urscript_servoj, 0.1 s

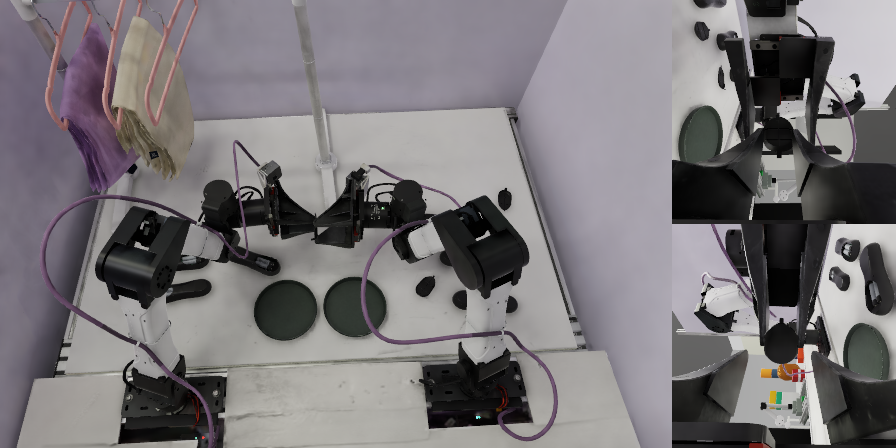R joints 22 112 43 70 -64 90, 288 -6 169, 6 100 1, 2 1 -100, 69. L joints -19 115 47 68 66 -91, 310 15 167, 7 -100 1, 0 1 100, 32. Camera -166 -26 967, 50 -1 -86, -5 -100 -1
servoj([0.3800, 1.9598, 0.7545, 1.2285, -1.1196, 1.5773]) # right
rq_move(52) # right
servoj([-0.3397, 2.0005, 0.8263, 1.1883, 1.1543, -1.5846]) # left
rq_move(159) # left

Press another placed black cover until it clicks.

servoj([0.3800, 1.9598, 0.7545, 1.2258, -1.1202, 1.5733]) # right
rq_move(50) # right
servoj([-0.3397, 2.0005, 0.8263, 1.1862, 1.1543, -1.5846]) # left
rq_move(191) # left
